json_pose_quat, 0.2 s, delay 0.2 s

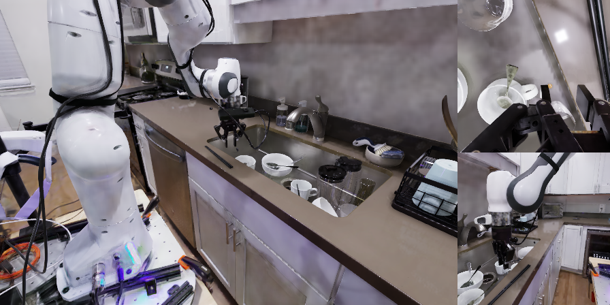R 504 194 50, 1 1 -100, -92 40 -1, 34. Camera -20 -506 458, 53 72 -46, 80 -60 -2
{"arm": {"position": [0.504, 0.194, 0.050], "rotation": [0.006, -0.547, 0.837, 0.001], "gripper": 0.034}}

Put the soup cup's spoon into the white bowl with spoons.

{"arm": {"position": [0.568, 0.187, 0.021], "rotation": [0.001, -0.462, 0.887, 0.000]}}
